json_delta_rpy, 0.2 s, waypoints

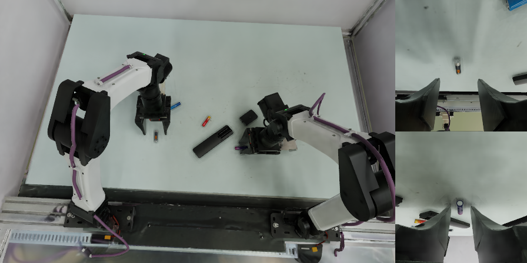R 240 -130 15, -2 22 -97, -99 -11 -1, 33. L 278 166 41, -20 -1 -98, 6 -100 0, 61. Camera -27 21 821, 36 1 -93, 5 -100 1

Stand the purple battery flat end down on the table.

{"right": {"position": {"x": 2.1, "y": -1.0, "z": -2.1}, "rotation": {"roll": -0.5, "pitch": -0.5, "yaw": -0.3}, "grip": 0.30}, "left": {"position": {"x": 0.4, "y": 0.7, "z": 0.6}, "rotation": {"roll": -0.2, "pitch": -0.3, "yaw": 0.0}, "grip": 0.67}}
